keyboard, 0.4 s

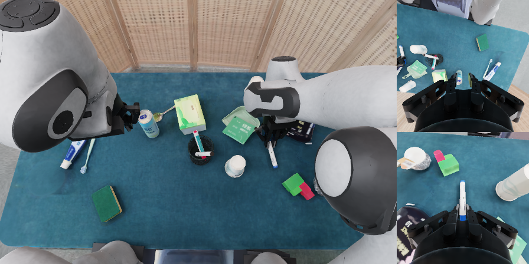R 270 819 277, 8 87 -49, -99 1 -14, 16. L -193 510 216, -1 100 1, -99 -1 -17, 30. Camera 852, 0 93 37, 100 0 0

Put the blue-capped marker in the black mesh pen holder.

R> r10 x16 L> x1
